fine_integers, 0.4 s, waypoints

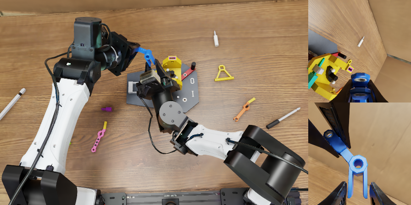R 381 44 234, 97 21 9, 15 -90 40, 26. L 423 93 257, 55 -56 -62, 49 -39 78, 16. Camera 34 27 900, 33 2 -94, -4 -100 -4
38094,4370,23365,19207,6218,22010,2648,42292,9310,25710,20658,9395,3786,1595

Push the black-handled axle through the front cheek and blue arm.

30124,1655,24419,22638,5388,21971,2627,41583,9414,24966,20394,9382,4686,0
